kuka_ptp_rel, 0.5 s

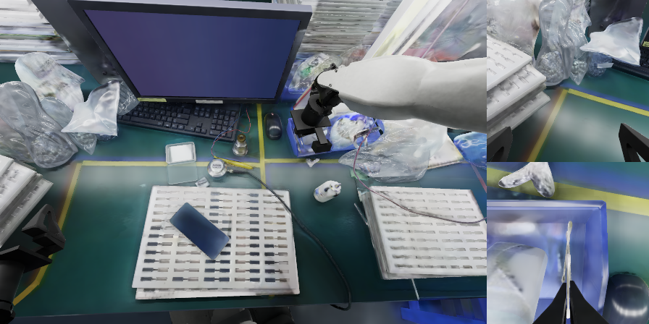R joints -54 -66 91 89 51 41 42, 493 -414 51, 1 1 -100, 18 98 1, 3. L joints -31 4 3 -126 5 27 0, 444 251 195, 93 0 -37, 0 -100 -1, 89. Torso joints -240. Base. Camera 264 -92 597, 34 -19 -92, -36 -93 6

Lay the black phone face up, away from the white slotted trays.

R: PTP_REL {A1 0.15, A2 0.04, A3 0.00, A4 -0.07, A5 0.13, A6 -0.19, A7 -0.10}
R: GRIP(18.1)
